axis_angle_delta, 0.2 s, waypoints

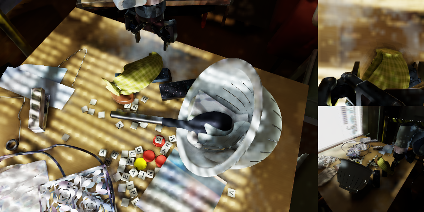R 395 -10 71, 0 0 -100, 37 93 0, 88. Camera 852 13 554, -45 -1 -89, 1 100 -1

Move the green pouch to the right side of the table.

position: 0.8 0.5 -2.6; rotation: 0.05 1.00 0.00 0.2
